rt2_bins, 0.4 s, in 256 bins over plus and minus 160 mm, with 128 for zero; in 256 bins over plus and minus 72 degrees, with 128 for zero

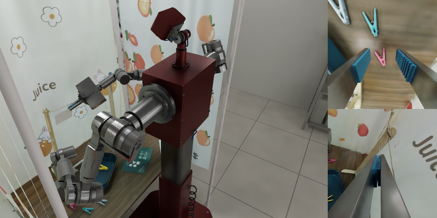R 524 172 430, 43 80 -43, 80 -11 58, 1. L 343 405 70, -6 -1 -100, -8 100 -1, 46. Camera -437 756 1142, 46 -68 -58, -83 -56 0

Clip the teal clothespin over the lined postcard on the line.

0 131 128 128 128 128 128 255 128 128 128 128 128 128 98
